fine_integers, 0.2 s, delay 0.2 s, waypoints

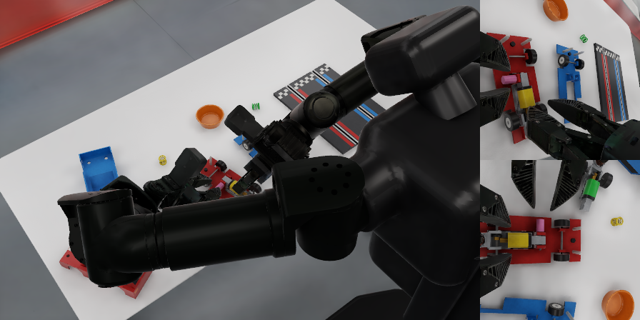R 378 88 64, 43 11 -90, 27 -96 1, 36. L 414 156 66, 23 -74 -63, -97 -15 -19, 23. Camera -280 566 1170, 51 -36 -78, -59 -81 -1
37845,8827,6445,-29818,-4161,-6973,3590,41448,15633,6572,18243,-17180,10482,2327

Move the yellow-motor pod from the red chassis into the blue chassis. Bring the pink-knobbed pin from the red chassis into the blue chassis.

37788,8862,6346,-29830,-4172,-6972,3614,41643,16198,5055,18526,-15160,10498,2354
